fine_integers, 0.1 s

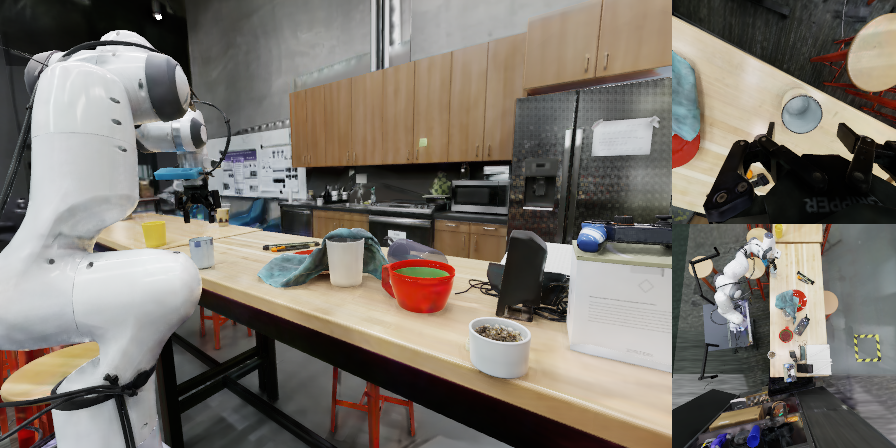R 478 414 145, 0 0 -100, -27 96 0, 87. Camera -186 -469 288, 85 50 -16, 50 -87 -4
47776,41371,14477,4285,-31118,-64,8664

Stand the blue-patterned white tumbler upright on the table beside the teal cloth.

47773,41496,12725,4379,-31120,-67,8617
